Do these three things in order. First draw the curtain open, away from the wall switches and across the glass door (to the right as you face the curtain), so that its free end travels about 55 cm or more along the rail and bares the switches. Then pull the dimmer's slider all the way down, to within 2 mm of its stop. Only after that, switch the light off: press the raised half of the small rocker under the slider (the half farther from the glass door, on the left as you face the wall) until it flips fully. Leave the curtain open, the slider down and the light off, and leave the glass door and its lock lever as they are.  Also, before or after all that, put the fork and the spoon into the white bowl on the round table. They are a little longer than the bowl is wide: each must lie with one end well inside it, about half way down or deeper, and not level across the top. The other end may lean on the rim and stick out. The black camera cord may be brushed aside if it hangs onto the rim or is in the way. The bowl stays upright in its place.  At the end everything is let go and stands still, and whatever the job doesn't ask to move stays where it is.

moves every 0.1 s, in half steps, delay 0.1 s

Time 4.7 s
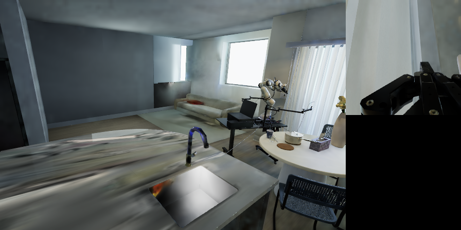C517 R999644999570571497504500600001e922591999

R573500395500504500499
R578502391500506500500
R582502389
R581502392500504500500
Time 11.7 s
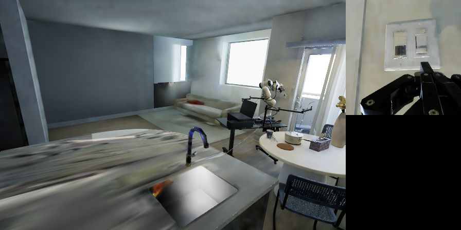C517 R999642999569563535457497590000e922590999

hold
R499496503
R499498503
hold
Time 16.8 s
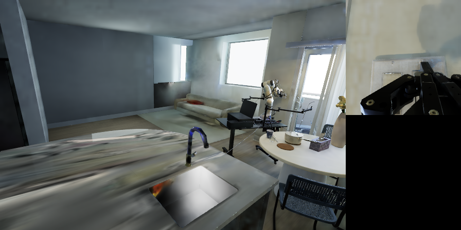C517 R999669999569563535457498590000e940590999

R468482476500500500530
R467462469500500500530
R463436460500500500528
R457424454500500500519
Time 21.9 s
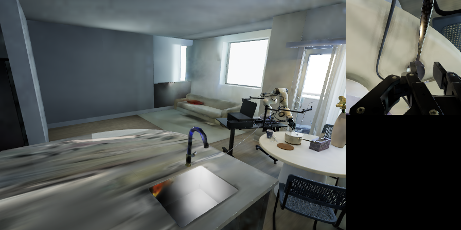C517 R976751886517584449595500531031e953613976

R501544488
R500528491
R499516494
R500518496
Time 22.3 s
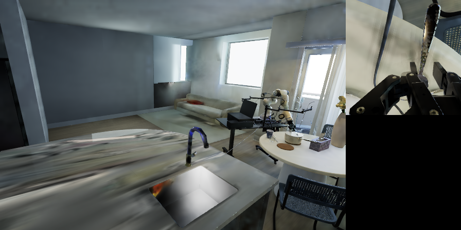C517 R976757885517584449595499530031e955619971

R500514496499500503470
R501506497498500501470
R500502500500500500472
R498502501500500500482
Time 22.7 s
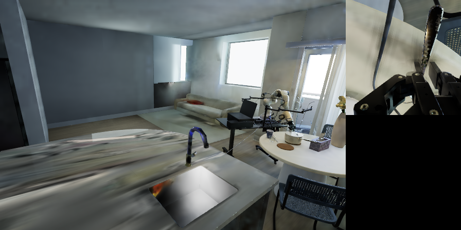C517 R976759884517584448595500530009e956620970

R498502501500500500491
R503502501500500500493
R500502500500500500493
R500502500500500500493
R499490503
R497476508
R485456520505500502493
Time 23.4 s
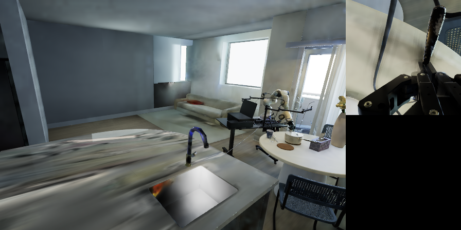C517 R976758885517584448595500530007e955617972

R476444532511500504493
R457438534514502506493
R445440533513504509493
R429452501508508516493
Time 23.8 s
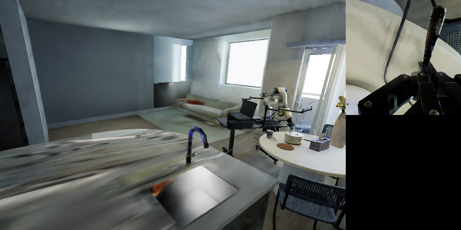C517 R967746891512589455596502529007e951607980

R422460469502512521493
R436478424498516528493
R453488403497518530493
R465498379495520531493
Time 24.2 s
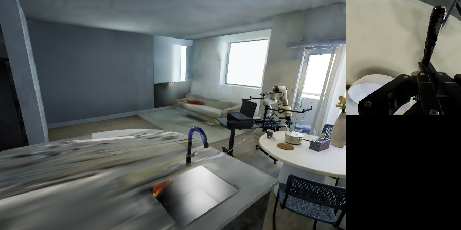C517 R954740879491589455596519519007e959607983

R465504373495520531493
R466502381494518529493
R473498395497516526493
R483496433497512517493
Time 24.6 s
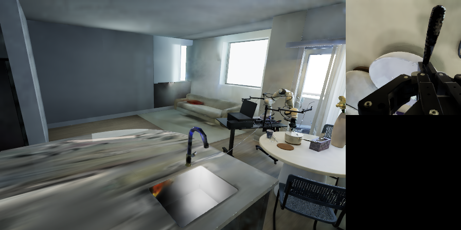C517 R948742855467583455592539506007e975620975

R485494456498508510493
R492494484
R495494494
R499494498
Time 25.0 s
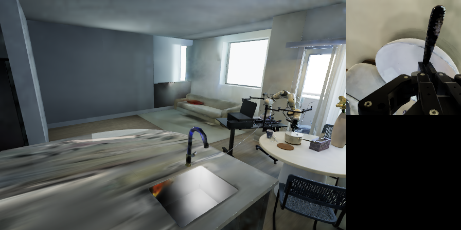C517 R947742850462582456590543503007e978626972

R497496499
R499494498
R499494498
R499496498
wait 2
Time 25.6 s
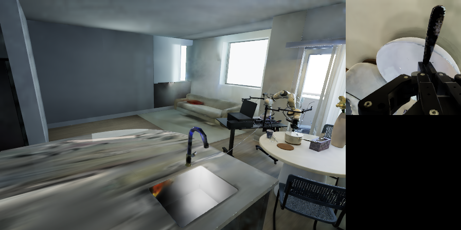C517 R947741850462581456590543502007e978626972

hold
R500506500
R499512498
R498518496
R500518496
R500510496500500500518
R501504497500500500518
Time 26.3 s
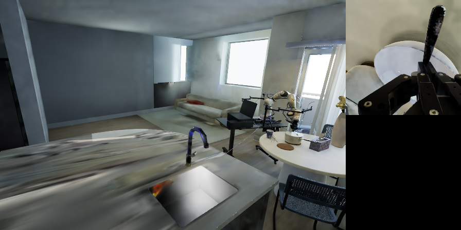C517 R946744850462581456590544502007e978628971

R501500497500500500518
R500502500499500498509
hold
hold
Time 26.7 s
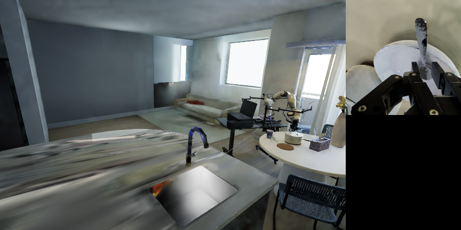C517 R946744849462581456590543502026e978628972

R505490506
R511476513
R520460528498500501505
R525456541498504501505
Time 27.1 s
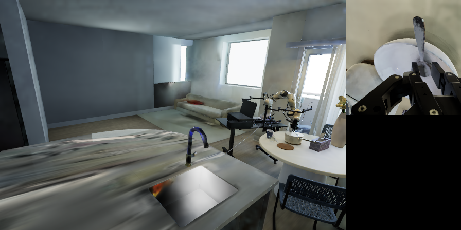C517 R948740851462581455590543502026e981625975

R538480568492512497500
R542504586486520494500
R568520598476528492500
R585520597471534490500
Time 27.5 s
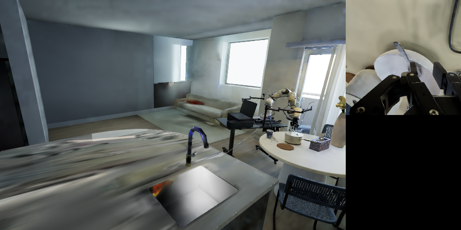C517 R959739868460579453592537485031e994622988

R612516570468538489500
R622514545464542486500
R601510506468540489500
R577508489474534493500
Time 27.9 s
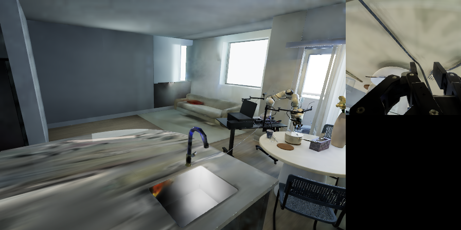C517 R984743879453571448585521451031e999632999

R546506457478528491500
R535504440480524492500
R518506418483524493500
R510508402483524493500
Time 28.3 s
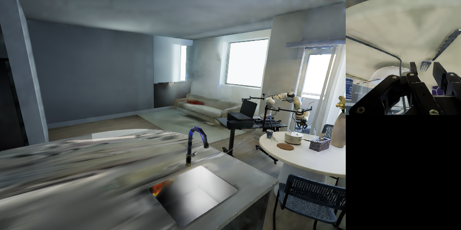C517 R992744868447566447574507433031e999645999

R503506420488516495500
R502506450492508497500
R505500487
hold
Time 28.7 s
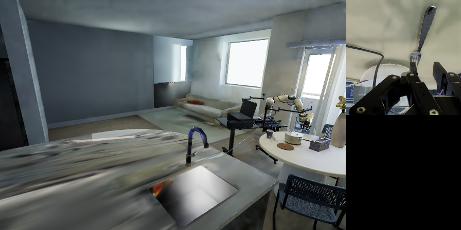C517 R993745856445564447569500428031e999653996

hold
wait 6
R497512499
R496524497
R494544492
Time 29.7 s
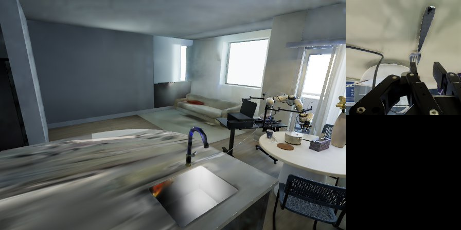C517 R992747857444564447569500427031e999655995

R494556487502500499500
R494548487
R499532489
R502518495
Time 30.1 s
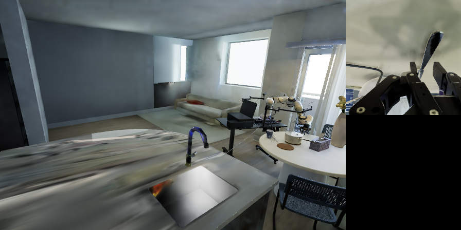C517 R990756855444564448568501427031e999661992

R501520497
R500514496499500498470
R500506496499500498470
R502502499500500500472
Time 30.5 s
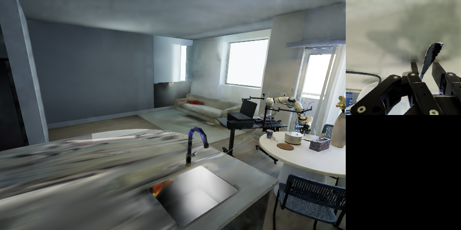C517 R990758854444564448568500427019e999663992

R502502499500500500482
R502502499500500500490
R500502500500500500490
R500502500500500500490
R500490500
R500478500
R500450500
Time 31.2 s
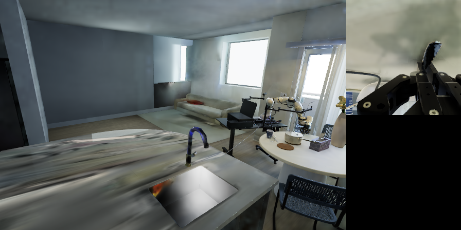C517 R990757854444564448568500427010e999661992

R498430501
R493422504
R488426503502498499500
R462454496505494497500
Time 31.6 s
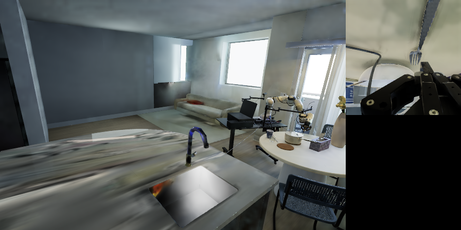C517 R989743854444564448568500427000e999653993

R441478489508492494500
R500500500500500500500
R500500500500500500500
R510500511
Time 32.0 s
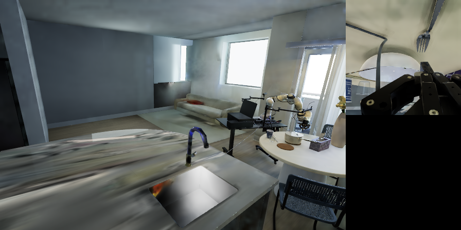C517 R987741853446566448570501429000e999647991

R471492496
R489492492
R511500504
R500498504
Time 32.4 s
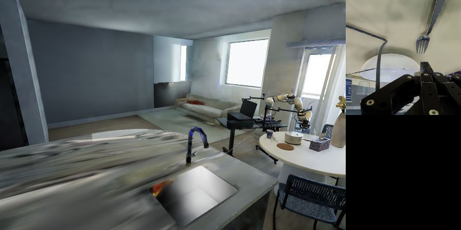C517 R985740853447567449570501429000e999647991

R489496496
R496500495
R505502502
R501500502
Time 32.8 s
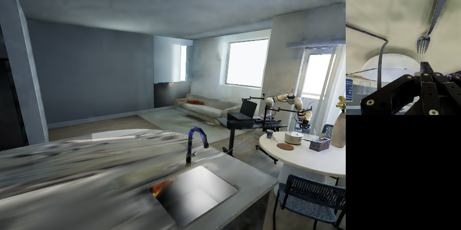C517 R984740853447567448570501429000e999647992

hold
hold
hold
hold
